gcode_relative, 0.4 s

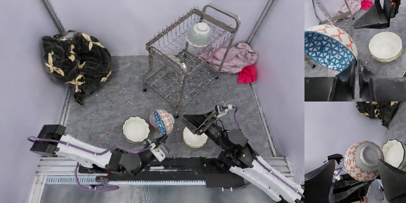R 142 -106 269, 71 70 12, 23 -6 -97, 77. L 78 -21 225, 68 -73 -1, -69 -64 -33, 4. Camera -170 9 954, 50 3 -87, 1 -100 -3

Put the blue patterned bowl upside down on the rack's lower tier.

T1 G91 G1 X-1.9 Y0.6 Z-2.8 A0.5 B0.4 C-0.1 S78.2
T2 G91 G1 X-11.0 Y-1.2 Z-2.4 A-2.8 B-0.4 C-0.6 S0.0
